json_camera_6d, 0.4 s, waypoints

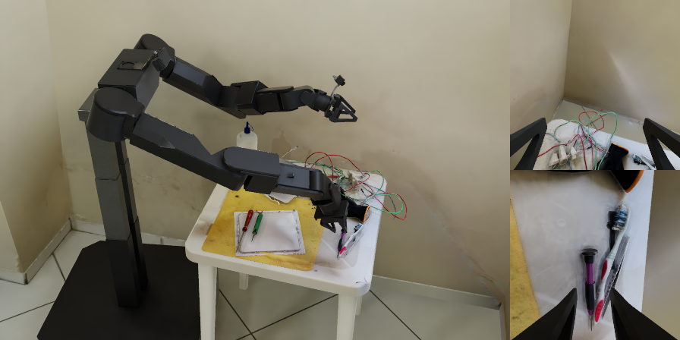R 271 188 1820, 40 74 54, 88 -14 -45, 34. L 329 -186 1918, 92 38 3, -10 33 -94, 99. Camera 1232, 0 -83 -56
{"right": {"position": [0.271, 0.188, 1.820], "rotation": [0.262, -0.658, 0.706, 0.880, -0.137, -0.454], "gripper": 0.034}, "left": {"position": [0.329, -0.186, 1.918], "rotation": [0.370, -0.863, -0.343, -0.104, 0.328, -0.939], "gripper": 0.099}}

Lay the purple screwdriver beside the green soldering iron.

{"right": {"position": [0.272, 0.188, 1.818], "rotation": [0.260, -0.644, 0.720, 0.881, -0.148, -0.450], "gripper": 0.036}, "left": {"position": [0.329, -0.186, 1.918], "rotation": [0.369, -0.864, -0.343, -0.104, 0.328, -0.939], "gripper": 0.099}}
